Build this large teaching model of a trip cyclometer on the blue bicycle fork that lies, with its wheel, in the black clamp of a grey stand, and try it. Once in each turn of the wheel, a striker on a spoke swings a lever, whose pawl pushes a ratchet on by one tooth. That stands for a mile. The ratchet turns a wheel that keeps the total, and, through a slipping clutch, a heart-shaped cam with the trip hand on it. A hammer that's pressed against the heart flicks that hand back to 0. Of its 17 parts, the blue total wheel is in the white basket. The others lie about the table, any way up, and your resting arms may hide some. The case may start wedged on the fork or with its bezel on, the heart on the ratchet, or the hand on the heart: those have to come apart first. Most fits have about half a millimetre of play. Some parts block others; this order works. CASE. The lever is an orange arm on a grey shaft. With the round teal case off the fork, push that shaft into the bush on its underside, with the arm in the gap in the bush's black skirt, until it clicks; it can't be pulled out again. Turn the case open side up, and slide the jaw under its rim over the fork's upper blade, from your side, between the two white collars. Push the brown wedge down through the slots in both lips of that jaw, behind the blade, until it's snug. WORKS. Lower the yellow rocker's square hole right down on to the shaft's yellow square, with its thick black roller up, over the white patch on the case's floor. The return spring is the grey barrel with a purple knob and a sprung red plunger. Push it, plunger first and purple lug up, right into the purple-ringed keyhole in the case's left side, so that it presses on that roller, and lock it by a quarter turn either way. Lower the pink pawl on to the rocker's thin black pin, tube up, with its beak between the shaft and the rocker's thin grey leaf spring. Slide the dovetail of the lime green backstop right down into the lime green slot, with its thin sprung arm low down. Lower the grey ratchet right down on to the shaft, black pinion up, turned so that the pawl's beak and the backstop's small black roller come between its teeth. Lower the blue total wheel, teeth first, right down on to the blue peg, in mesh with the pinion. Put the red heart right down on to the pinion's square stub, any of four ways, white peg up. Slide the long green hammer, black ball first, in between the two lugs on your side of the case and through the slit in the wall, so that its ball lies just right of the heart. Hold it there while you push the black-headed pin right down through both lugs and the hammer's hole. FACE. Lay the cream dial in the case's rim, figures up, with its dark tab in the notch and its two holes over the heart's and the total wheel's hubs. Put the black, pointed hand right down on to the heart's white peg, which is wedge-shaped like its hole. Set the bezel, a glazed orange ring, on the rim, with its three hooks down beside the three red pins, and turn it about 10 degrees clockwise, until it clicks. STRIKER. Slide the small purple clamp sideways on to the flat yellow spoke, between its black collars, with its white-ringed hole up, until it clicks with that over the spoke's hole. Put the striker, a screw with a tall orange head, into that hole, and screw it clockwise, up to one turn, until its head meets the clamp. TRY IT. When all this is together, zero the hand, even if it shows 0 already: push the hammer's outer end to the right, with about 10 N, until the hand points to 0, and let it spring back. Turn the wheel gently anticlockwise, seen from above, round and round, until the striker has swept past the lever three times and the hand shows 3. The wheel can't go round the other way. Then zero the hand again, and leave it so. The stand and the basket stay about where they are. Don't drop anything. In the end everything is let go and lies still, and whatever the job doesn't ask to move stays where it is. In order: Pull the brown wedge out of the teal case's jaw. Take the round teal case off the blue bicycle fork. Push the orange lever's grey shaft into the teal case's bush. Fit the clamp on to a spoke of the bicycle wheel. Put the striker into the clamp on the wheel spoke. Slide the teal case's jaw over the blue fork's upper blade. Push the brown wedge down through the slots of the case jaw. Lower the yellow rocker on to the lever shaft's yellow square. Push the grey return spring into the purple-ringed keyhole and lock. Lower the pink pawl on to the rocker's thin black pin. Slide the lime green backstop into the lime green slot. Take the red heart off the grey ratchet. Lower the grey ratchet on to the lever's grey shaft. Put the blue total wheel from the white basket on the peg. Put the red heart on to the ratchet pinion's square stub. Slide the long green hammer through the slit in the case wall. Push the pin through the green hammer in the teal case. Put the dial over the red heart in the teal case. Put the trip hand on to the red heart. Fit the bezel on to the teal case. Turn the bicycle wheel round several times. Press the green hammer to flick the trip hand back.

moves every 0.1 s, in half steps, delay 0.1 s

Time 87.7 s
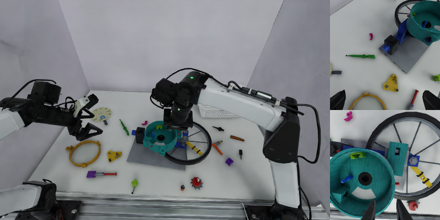C541 R510619358492595530600507503028 L435615362561568541556500417095

R489504541512442496500
R490508539512442496500
R494514538513444494500
R492510538512448496500
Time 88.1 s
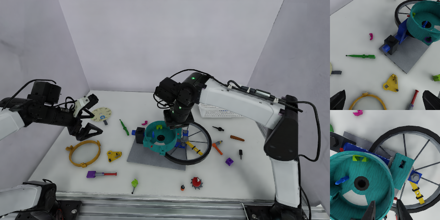C541 R511622363489595530596502528028 L435615362561568541556500417095

R490502533511456498500
R489498528510464502500
R489500524510472502500
R492506522507476503500
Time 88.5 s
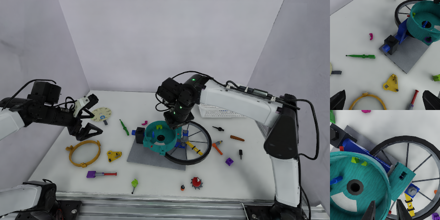C541 R511625366487594530589497546028 L435615362561568541556500417095

R492502522507478503500
R493502525507480503500
R492498521507484505500
R492498516505490504500
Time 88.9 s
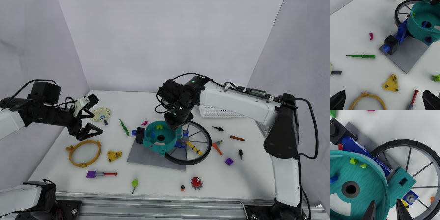C541 R511627367486594531584495554028 L435615362561568541556500417095

R493496512504494506500
R491494512504496506500
R491494512503496508500
R494494511502498507500
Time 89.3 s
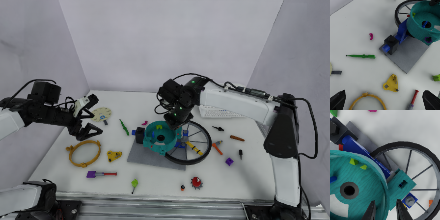C541 R511627368485594531582494557028 L435615362561568541556500417095

R495494509502498505500
R497492507
R497492503
R498494499
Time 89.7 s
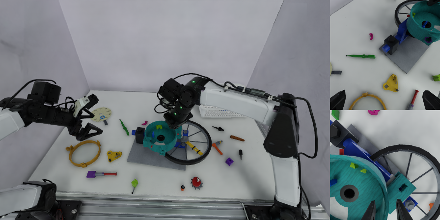C541 R510627369483594531581495558028 L435615362561568541556500417095

R500494500
R501496498
hold
hold
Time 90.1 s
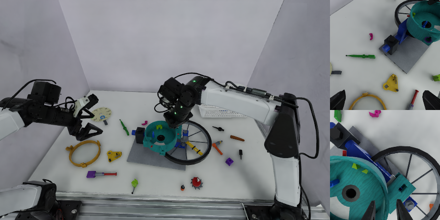C541 R510626369482593532581496558028 L435615362561568541556500417095

hold
R501512498498498499500
R500520496497496497500
R498520495
R496520500
R494522504
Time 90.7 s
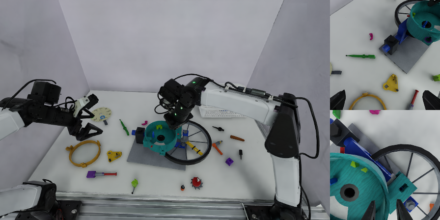C541 R510628369483594531581495559028 L435615362561568541556500417095

R493526506
R493528506
R495530509
R495534509
